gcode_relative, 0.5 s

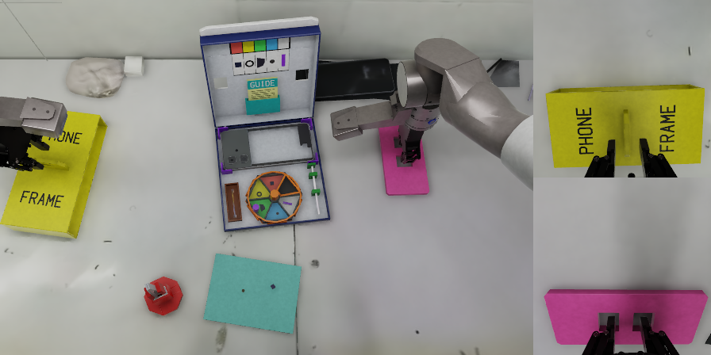R 514 -273 17, 0 -14 -99, 100 3 0, 29. L 464 383 104, -3 -22 -98, -99 13 0, 28. Camera 149 -1 863, 34 -1 -94, 0 -100 1

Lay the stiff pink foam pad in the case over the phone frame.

T1 G91 G1 X0.8 Y0.2 Z-0.6 A-0.2 B-0.2 C-0.2 S0.0
T2 G91 G1 X0.0 Y0.0 Z0.0 A0.0 B0.0 C0.0 S27.7
